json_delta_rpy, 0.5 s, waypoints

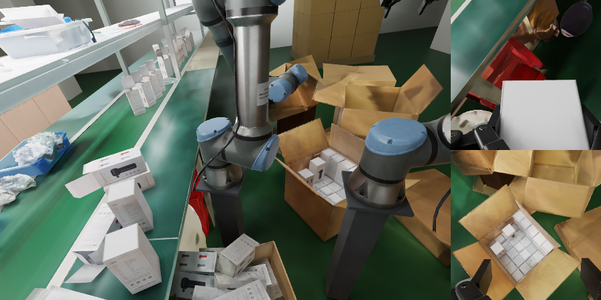R 376 -311 1176, 51 1 -86, 0 -100 -1, 88. L 360 215 825, 18 74 -65, 72 -55 -42, 74. Camera -566 5 1314, 76 29 -59, 26 -96 -13

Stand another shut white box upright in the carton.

{"left": {"position": {"x": 71.4, "y": -152.7, "z": -110.2}, "rotation": {"roll": 0.3, "pitch": 0.2, "yaw": -10.5}}}
